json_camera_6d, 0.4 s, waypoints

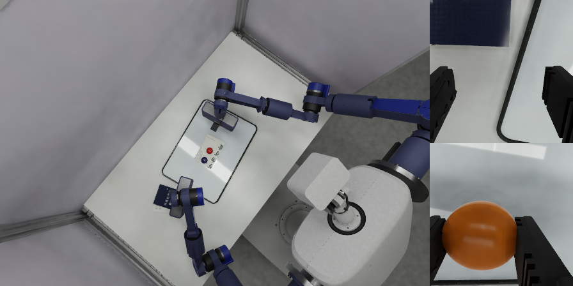R 19 -92 1236, 0 15 99, -87 -49 7, 28. L -125 221 1149, 0 16 99, 27 -95 15, 40. Camera 1277, 0 -15 -99
{"right": {"position": [0.019, -0.092, 1.236], "rotation": [-0.495, 0.859, -0.131, -0.869, -0.490, 0.069], "gripper": 0.028}, "left": {"position": [-0.125, 0.221, 1.149], "rotation": [-0.963, -0.266, 0.041, 0.269, -0.951, 0.150], "gripper": 0.040}}

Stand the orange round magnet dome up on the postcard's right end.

{"right": {"position": [-0.001, -0.013, 1.247], "rotation": [-0.494, 0.860, -0.131, -0.870, -0.489, 0.069], "gripper": 0.020}, "left": {"position": [-0.124, 0.219, 1.148], "rotation": [-0.963, -0.266, 0.040, 0.269, -0.953, 0.142], "gripper": 0.039}}
